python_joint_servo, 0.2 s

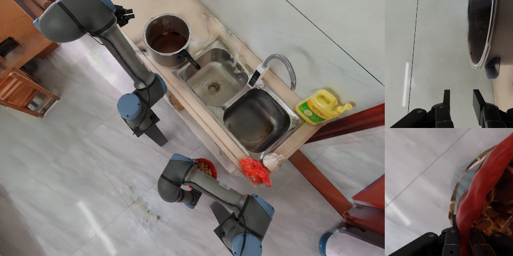R joints 20 -192 -102 30 94 60, -23 -5 185, -10 8 -99, 76 -64 -12, 6. L joints 5 -121 -95 -144 34 -91, 322 818 922, 88 -48 0, 0 0 -100, 29. Camera 27 -29 1819, 14 17 -97, 76 -65 0
right.servo_j([0.354, -3.356, -1.776, 0.531, 1.635, 1.040])
right.gripper.move(0.006)
left.servo_j([0.086, -2.106, -1.661, -2.519, 0.588, -1.583])
left.gripper.move(0.029)

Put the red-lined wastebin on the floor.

right.servo_j([0.406, -3.362, -1.665, 0.342, 1.596, 1.092])
right.gripper.move(0.000)
left.gripper.move(0.030)
